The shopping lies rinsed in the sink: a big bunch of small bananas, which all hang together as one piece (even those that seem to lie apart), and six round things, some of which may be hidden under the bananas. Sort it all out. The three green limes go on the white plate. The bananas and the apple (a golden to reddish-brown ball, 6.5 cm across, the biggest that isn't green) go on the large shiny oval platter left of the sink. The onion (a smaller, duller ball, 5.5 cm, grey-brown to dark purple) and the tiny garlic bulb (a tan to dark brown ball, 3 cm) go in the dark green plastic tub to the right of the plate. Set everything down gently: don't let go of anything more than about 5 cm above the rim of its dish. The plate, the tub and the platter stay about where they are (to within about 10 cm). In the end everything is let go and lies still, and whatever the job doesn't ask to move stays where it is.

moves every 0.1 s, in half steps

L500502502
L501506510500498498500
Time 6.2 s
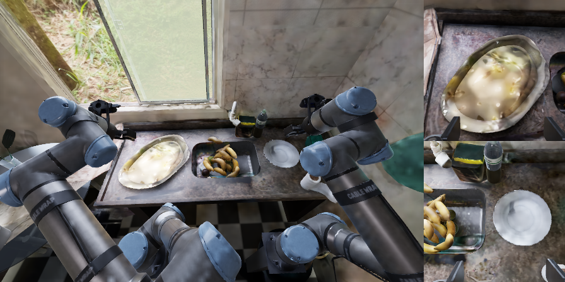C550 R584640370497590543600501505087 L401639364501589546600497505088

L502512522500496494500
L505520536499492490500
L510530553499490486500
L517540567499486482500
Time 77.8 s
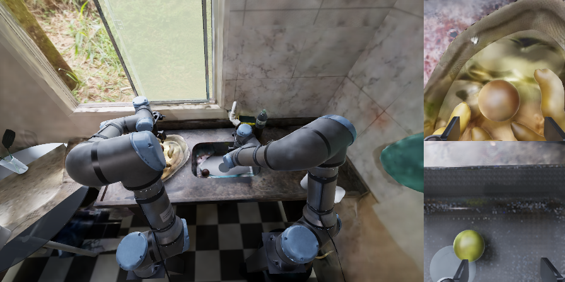C550 R534745417499598518600501503078 L406711419500600500597500477088

R394586500
R434556499
R464530499
R482516501
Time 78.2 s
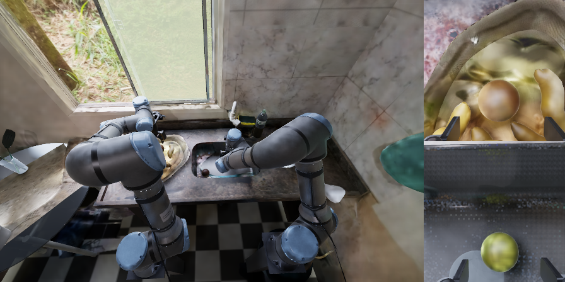C550 R524753417500598517600500503078 L406711419500600500597500477088

R492508501
R496504502
hold
hold
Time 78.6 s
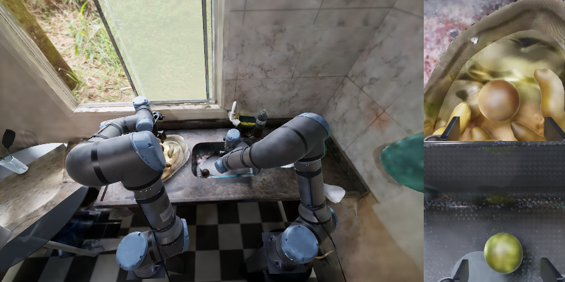C550 R523754417500599517600500503078 L406711419500600500597500477088

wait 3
R502510500500500500495
R502522502500500500495
R504534504500500500495
R502540504
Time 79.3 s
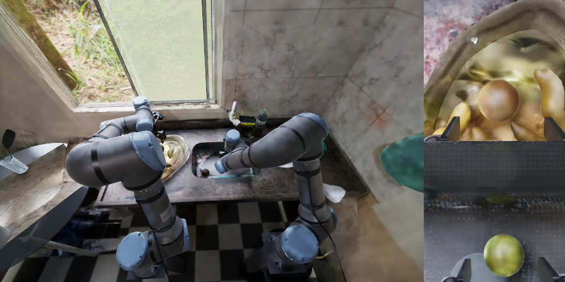C550 R523756418500599517600500503074 L406711419500600500597500477088

R502534504
R502532504
R502530506
R500530506
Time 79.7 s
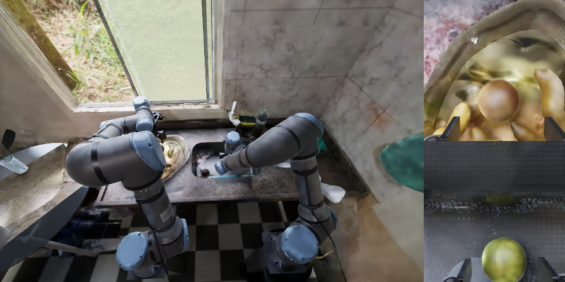C550 R523760418500599517600499503073 L406711419500600500597500477088

R500528506
R500528506
R500526504
R500520504
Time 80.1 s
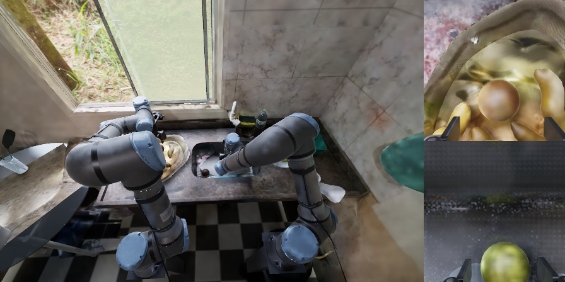C550 R523763419500599517600499503073 L406711419500600500597500477088

R500516504500500500460
R500512502500500500460
R500508502500500502460
R500504502
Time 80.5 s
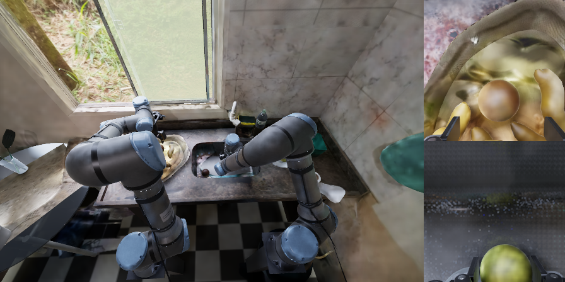C550 R523765419500599517600500503051 L406711419500600500597500477088

R500502502500500502460
R500502500500500500460
R500490498500500500460
R500478496500500500460
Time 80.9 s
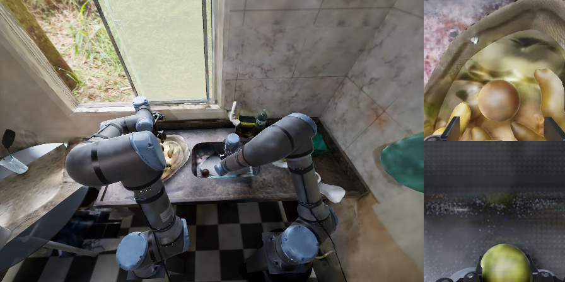C550 R523765419499599517600500503045 L406711419500600500597500477088

R500466494
R501458492
R501464492
R500474494
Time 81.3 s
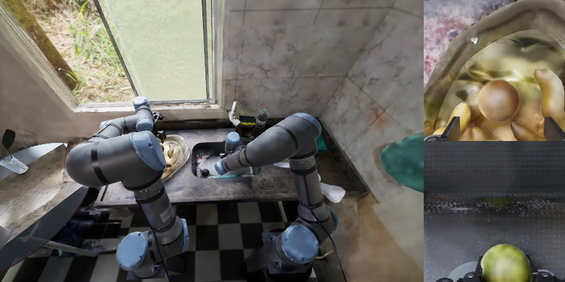C550 R523761419499599517600500503045 L406711419500600500597500477088

R500484496
R500492498
R500494498
hold
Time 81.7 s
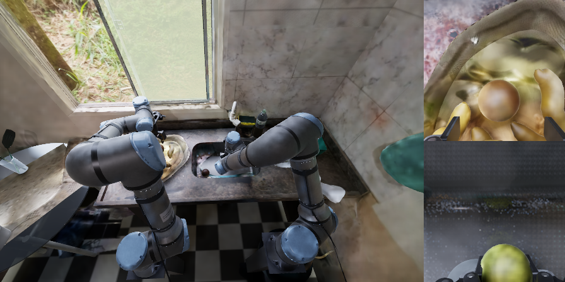C550 R523760418499599517600500503045 L406711419500600500597500477088

hold
hold
hold
R512486499502506500490
R542446497504524504490
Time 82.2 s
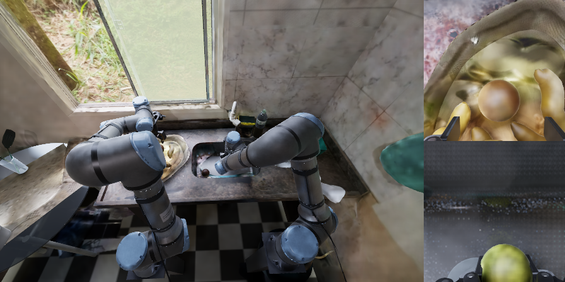C550 R523759418499599517600500503045 L406711419500600500597500477088

R589390492505548508490
R642334478509574513490
R688294457511596519490
R657332459509580515490
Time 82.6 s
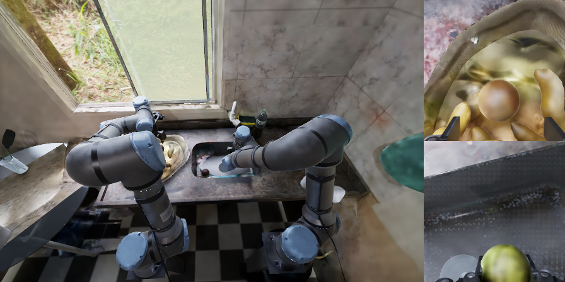C550 R538741416500598520597505476045 L406711419500600500597500477088

R673330440511588517490
R674342424511588517490
R668354416511586517490
R642382422509572515490
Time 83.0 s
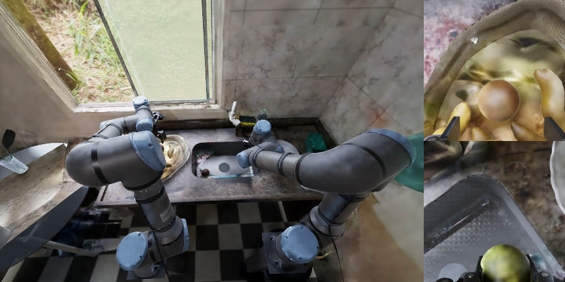C550 R558722408501597525582513444045 L406711419500600500597500477088

R598422443507550511490
R561456464506530506490
R532478480502516504490
R517490491502508502490
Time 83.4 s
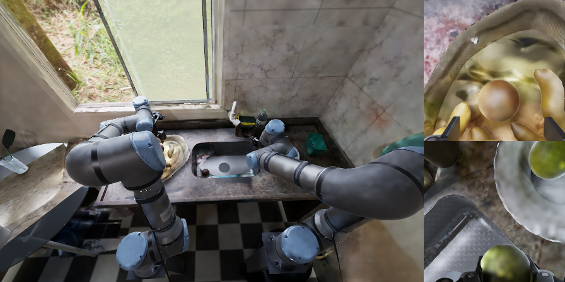C550 R567714403502596527571518432045 L406711419500600500597500477088

R508496497
R504498498
hold
hold
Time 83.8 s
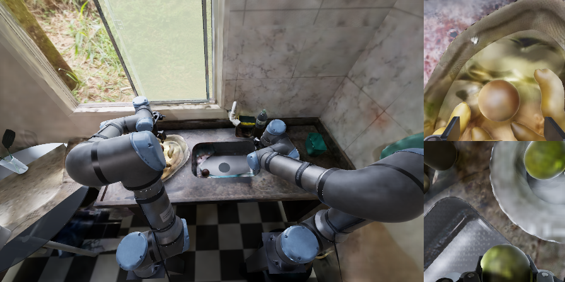C550 R568714402502596527570518431045 L406711419500600500597500477088

R529514508490516503490
R599540515469552508490
R669566516449590516490
R688570512445600518490
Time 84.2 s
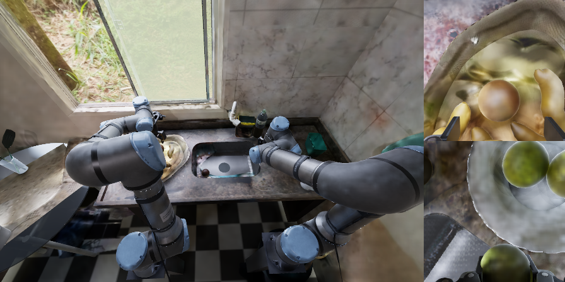C550 R578718403503599517556512418045 L406711419500600500597500477088

R652556507455582515490
R602536501469554510490
R556520500484530505490
R528510500492514501490
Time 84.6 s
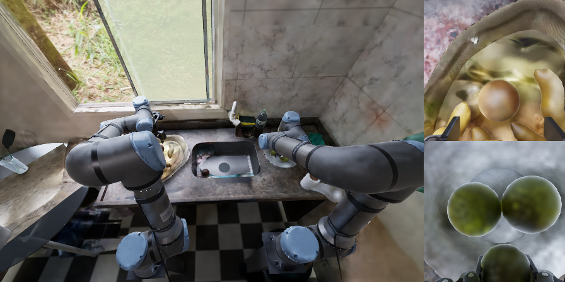C550 R593723404500600501531501405045 L406711419500600500597500477088

R512506501496506502490
R504504500
hold
hold
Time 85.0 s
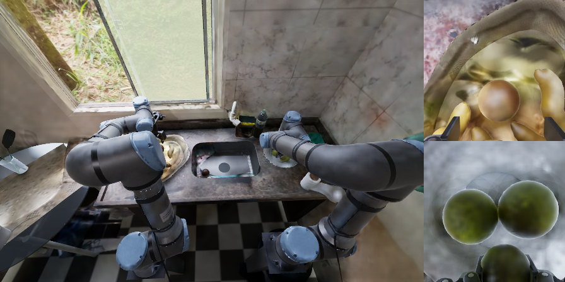C550 R594723404500600500528500404045 L406711419500600500597500477088

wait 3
R498506500
R498514500
R500522498
R500530496
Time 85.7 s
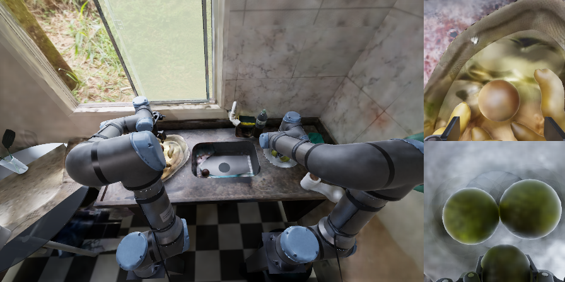C550 R594725404499600500529500404045 L406711419500600500597500477088

R502530496
R502530496
R502524496500500498518
R502520498500500498518
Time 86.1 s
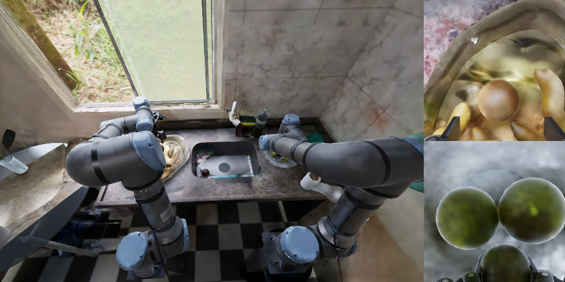C550 R594728404500600500529500404045 L406711419500600500597500477088

R502514498500500498518
R500508498500500500518
R500494498500500500513
R500482498
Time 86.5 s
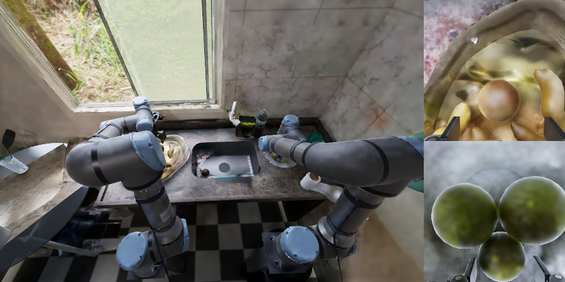C550 R594729404500600500529500404063 L406711419500600500597500477088

R500470498
R500462500
R500456502
R500454502
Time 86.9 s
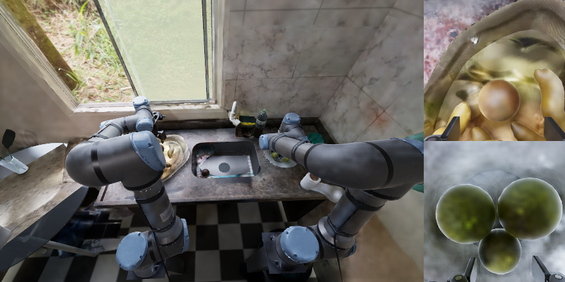C550 R594725403500600500529500404063 L406711419500600500597500477088

R500452500
R500452500
R500452500
R500452500
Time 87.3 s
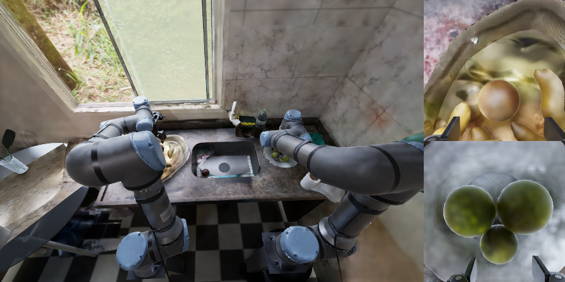C550 R594720403500600500529500404063 L406711419500600500597500477088

R500452502
R500452502
R500462502
R500474500
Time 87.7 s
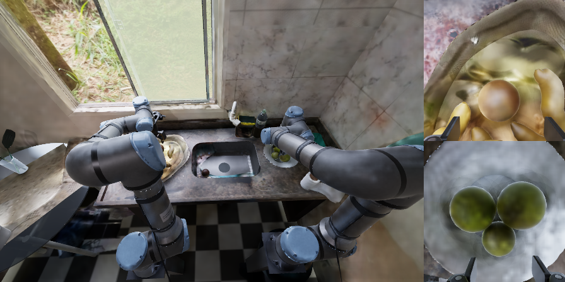C550 R594715403500600500529500404063 L406711419500600500597500477088

R500484500
R500490500
R500494500
R500494500
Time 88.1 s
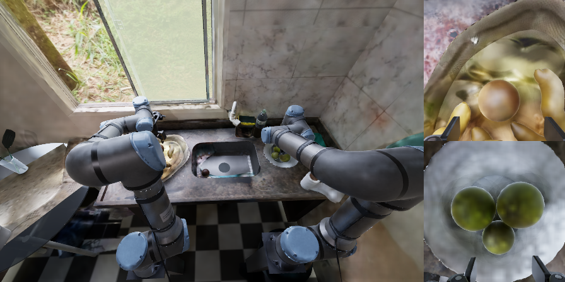C550 R594714403500600500529500404063 L406711419500600500597500477088

R500496500
hold
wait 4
R492506503500496500500
R463516511500484502500
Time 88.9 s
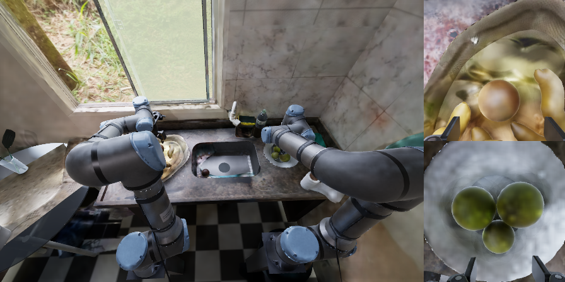C550 R594713403500600500529500404063 L406711419500600500597500477088

R420534520500464506500
R368556529499440510500
R315578531499416514500
R268600525499396518500
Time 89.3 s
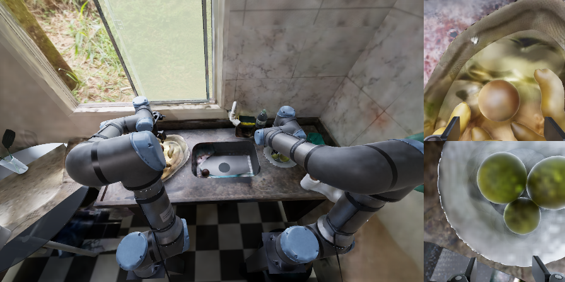C550 R580719407496600500549502413063 L406711419500600500597500477088

R308584516499414516500
R279594500501402518500
R257604482501390520500
R303586480501410516500
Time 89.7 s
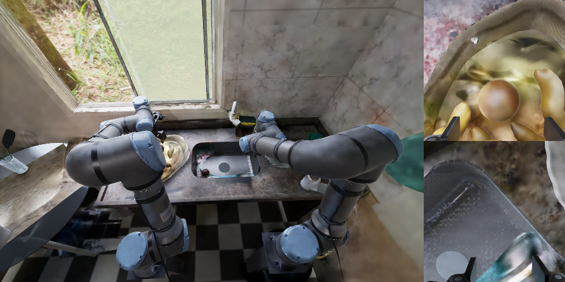C550 R557728408490599497577506436063 L406711419500600500597500477088

R274598460501398518500
R260606437502388522500
R308586444501410518500
R293592423503402520500
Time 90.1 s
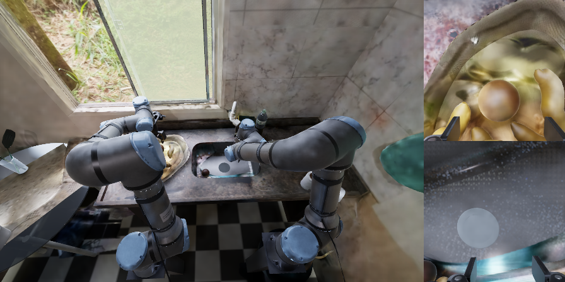C550 R526741403484598492597514479063 L406711419500600500597500477088

R294594407503400520500
R291598391502396522500
R304594384502398522500
R335582392503412520500
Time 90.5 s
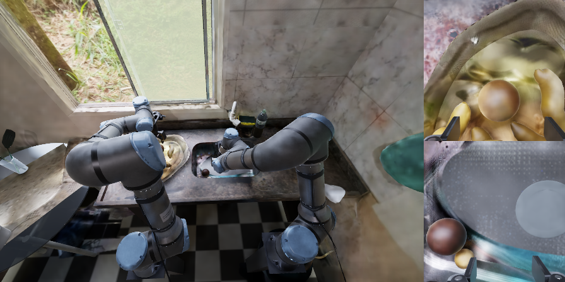C550 R502752392480597485595523520063 L406711419500600500597500477088

R378564413501432516500
R422542440501456510500
R457526463500474506500
R479516478500486502500
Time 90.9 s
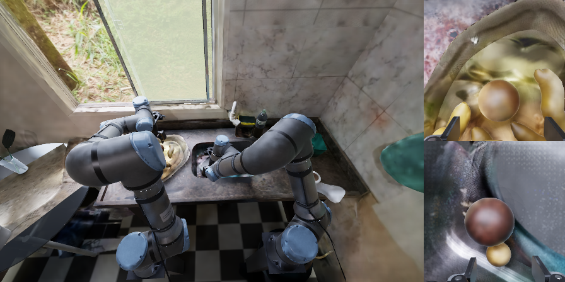C550 R490757383478596481587528540063 L406711419500600500597500477088

R491510487500494502500
R496506494
R498506496
R500504496
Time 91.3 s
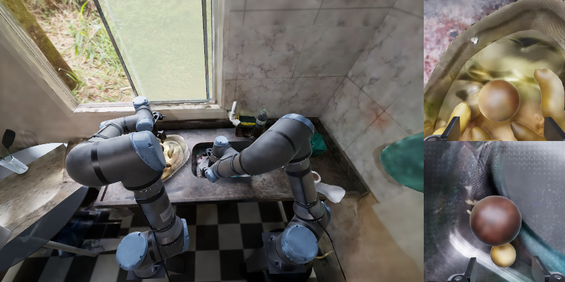C550 R489758383478596481586528542063 L406711419500600500597500477088

hold
hold
hold
hold
hold
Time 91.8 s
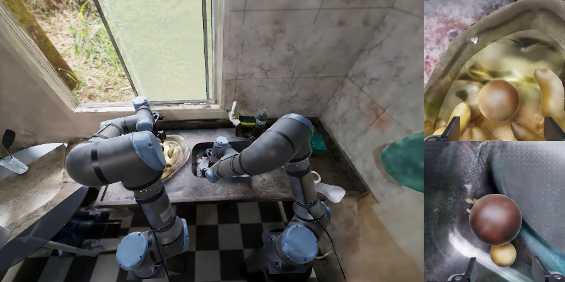C550 R489758382478596480586528542063 L406711419500600500597500477088

R498508500500500500482
R496518500500500500482
R496518500500500500482
R494524498
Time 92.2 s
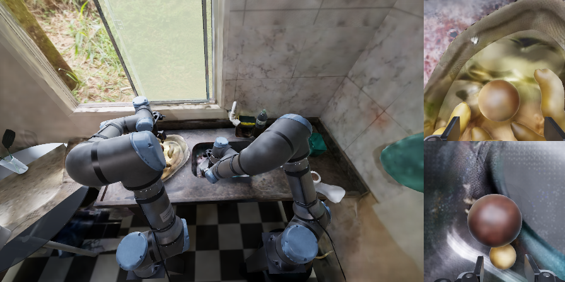C550 R489760382478596480586528542048 L406711419500600500597500477088

R494526498
R492524497
R492524495
R492524495
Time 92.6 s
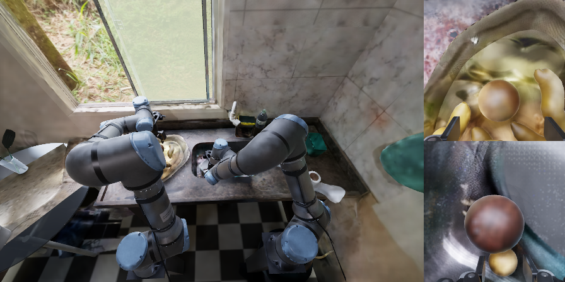C550 R489763382478596480586528542045 L406711419500600500597500477088

R494522496
R496518496500500500460
R496514498500500500460
R500500500500500500460
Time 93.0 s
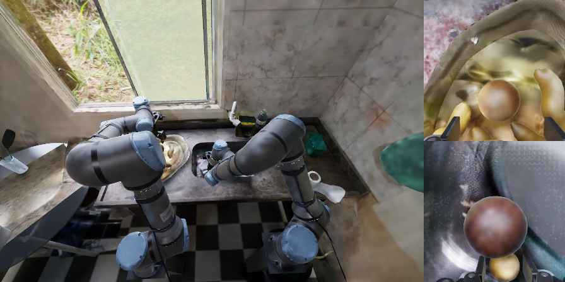C550 R488764381478596481586529542037 L406711419500600500597500477088

hold
R498500502500500500471
R498500502500500500471
R502488504500500500471
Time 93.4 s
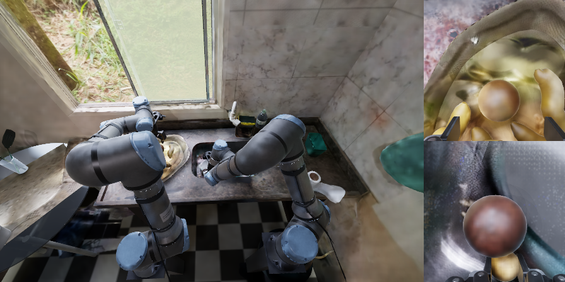C550 R488764381478596480586529542030 L406711419500600500597500477088

R504478506
R505466508
R507456511
R505464510
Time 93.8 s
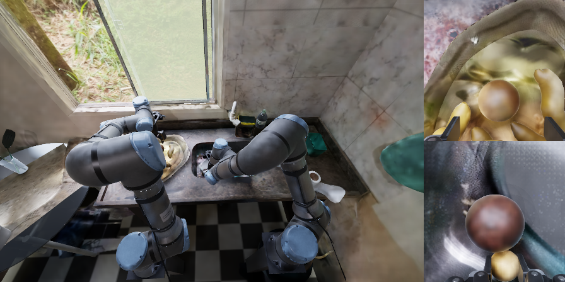C550 R489762381478596480586528542030 L406711419500600500597500477088

R503474508
R502482506
R500490504
R500492504
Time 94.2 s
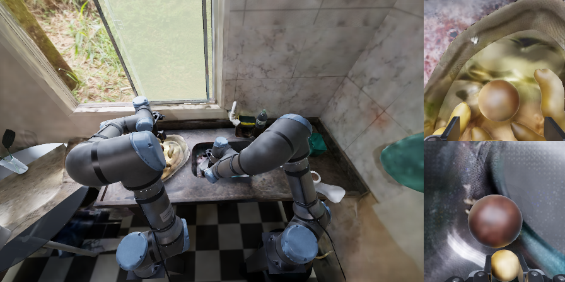C550 R489759382478596480586528542030 L406711419500600500597500477088

R500494502
hold
hold
hold
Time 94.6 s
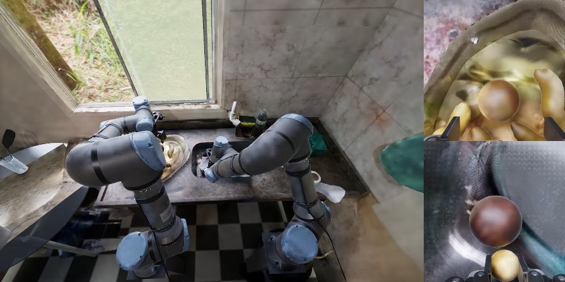C550 R489759382478596481586529542030 L406711419500600500597500477088

R504500504
R515494515504498500490
R532484534506494502490
R556470556512488503490
R583456578516484503490
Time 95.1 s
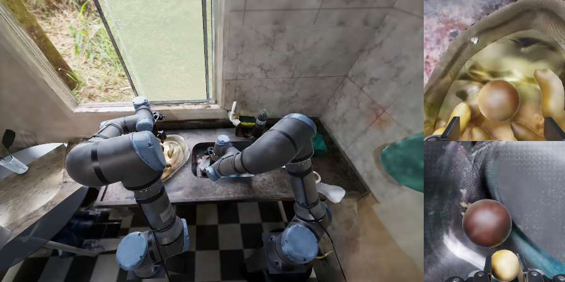C550 R492757386477596482585528545030 L406711419500600500597500477088

R609442596520480501490
R638430610524476502490
R666418620526472500490
R692408624528468498490
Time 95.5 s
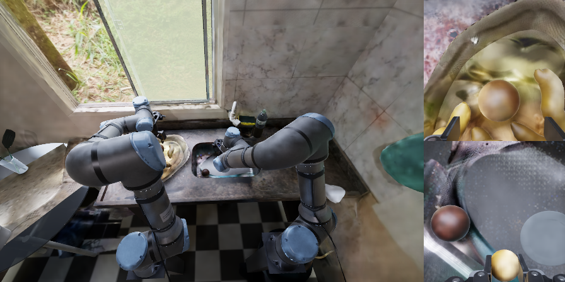C550 R508749399478597489580524555030 L406711419500600500597500477088

R716398622530466494490
R672420591522472496490
R688414584523472494490
R707408573523470490490
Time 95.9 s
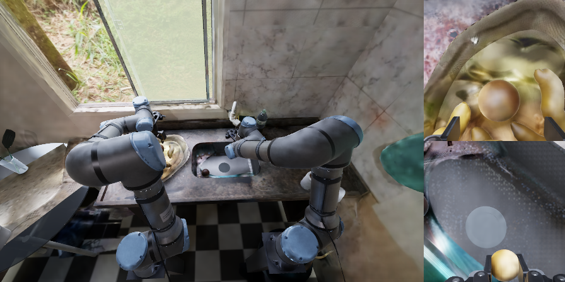C550 R528739410480598496573517566030 L406711419500600500597500477088

R738396569525466488490
R695416550519472489490
R710410539519470487490
R721404526519470485490
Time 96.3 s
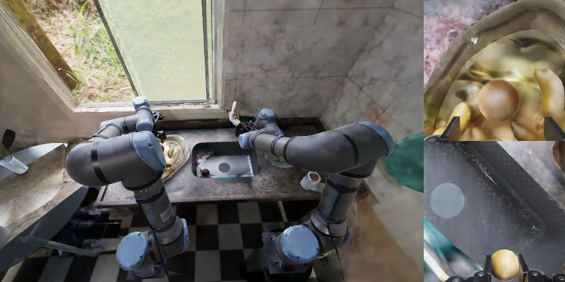C550 R553728418484599503565508576030 L406711419500600500597500477088

R742394515519466481490
R694416508515474485490
R699414496513474483490
R698414484511474483490
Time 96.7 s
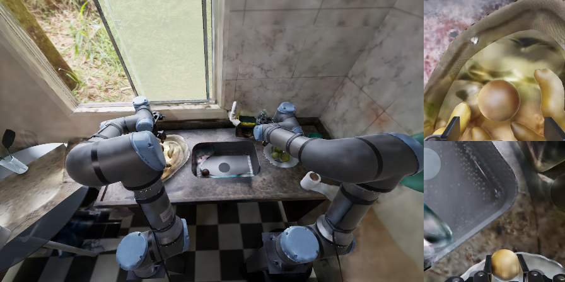C550 R579716420490599509555498584030 L406711419500600500597500477088

R704410473509472481490
R703410463507472480490
R688416455505474480490
R664426454505478482490
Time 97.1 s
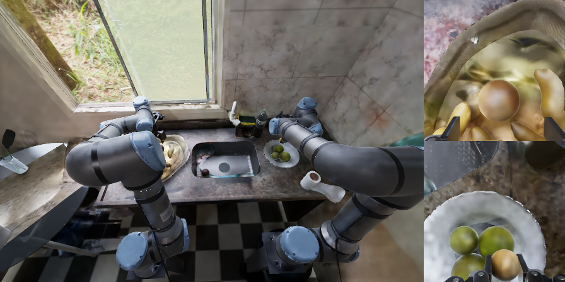C550 R606704417497599512543490590030 L406711419500600500597500477088

R631440457503482486490
R597458467503486490490
R562474478501492492490
R535486488500496496490
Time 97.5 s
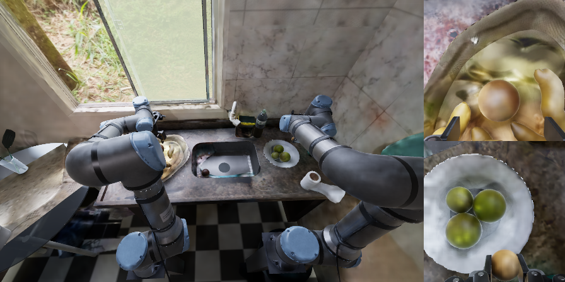C550 R619698412501599513537487592030 L406711419500600500597500477088

R519492493
R508496497
R504498498
hold
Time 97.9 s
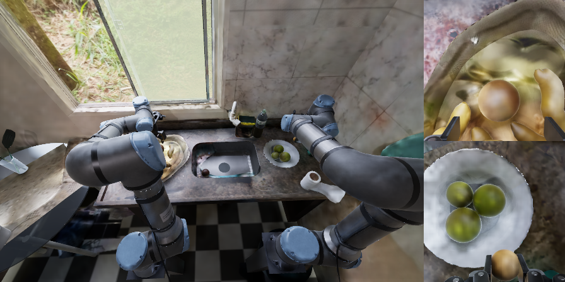C550 R620698412501599513537487592030 L406711419500600500597500477088

R512504505500498500490
R539510517504492498490
R580520534508486499490
R627532547512478497490
R671542554516472495490
